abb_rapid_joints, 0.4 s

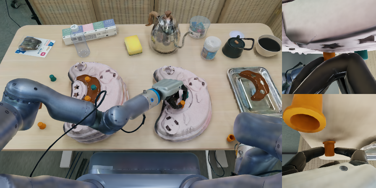R joints 46 -127 -44 -72 15 111 -49, 240 -421 19, 0 -69 -72, 100 0 0, 16, tips 3 100 108, -10 117 139, -19 80 94, -33 81 77, -49 81 65. L joints -60 -117 -27 -79 38 40 40, 336 -141 81, -38 -71 -59, 86 -51 5, 16, tips 12 97 108, 35 114 136, 34 77 90, 45 78 69, 61 79 61. Camera 4 4 700, 52 1 -86, 1 -100 -1
T_ROB_R: MoveAbsJ [46.0,-127.0,-43.5,-72.4,15.3,111.3,-48.6], vmax, fine, tool0;
T_ROB_R: g_MoveTo 16.1;
T_ROB_R: Set_thumb [3.1,100.3,107.6];
T_ROB_R: Set_index [-10.1,116.5,139.0];
T_ROB_R: Set_middle [-19.3,80.2,93.7];
T_ROB_R: Set_ring [-33.3,81.2,77.0];
T_ROB_R: Set_little [-48.7,80.8,65.0];
T_ROB_L: MoveAbsJ [-60.2,-117.2,-27.2,-78.6,38.3,39.7,39.5], vmax, fine, tool0;
T_ROB_L: g_MoveTo 16.3;
T_ROB_L: Set_thumb [11.8,97.0,107.9];
T_ROB_L: Set_index [35.4,113.5,136.1];
T_ROB_L: Set_middle [33.8,77.1,89.6];
T_ROB_L: Set_ring [44.8,78.2,69.2];
T_ROB_L: Set_little [61.0,78.6,60.6];

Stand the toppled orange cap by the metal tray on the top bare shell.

T_ROB_R: MoveAbsJ [45.7,-127.1,-43.6,-72.0,15.2,111.5,-48.6], vmax, fine, tool0;
T_ROB_R: g_MoveTo 43.2;
T_ROB_R: Set_thumb [1.7,96.5,116.2];
T_ROB_R: Set_index [-9.9,124.4,141.7];
T_ROB_L: MoveAbsJ [-60.3,-117.1,-27.1,-78.6,38.3,39.9,39.3], vmax, fine, tool0;
T_ROB_L: g_MoveTo 35.8;
T_ROB_L: Set_thumb [13.8,94.7,113.2];
T_ROB_L: Set_index [35.9,119.2,138.1];
T_ROB_L: Set_ring [44.7,78.3,69.2];
